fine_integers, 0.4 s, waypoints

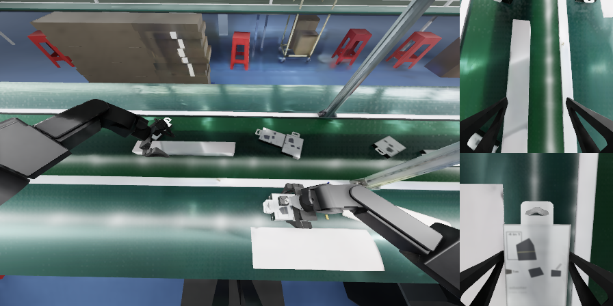R 293 -199 55, 0 34 -94, 100 -1 -1, 99. L 522 277 138, 0 -58 -82, -100 -1 0, 98. Base. Camera 219 23 590, 51 0 -86, 0 -100 0
29329,-19919,5544,-20415,-20176,-3505,9877,52172,27719,13799,18762,-18632,5946,9842,0,0,0

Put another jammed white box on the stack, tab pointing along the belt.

30438,-20151,7713,-20495,-19996,-3342,10000,52171,27717,13778,18739,-18644,5944,10000,0,0,0
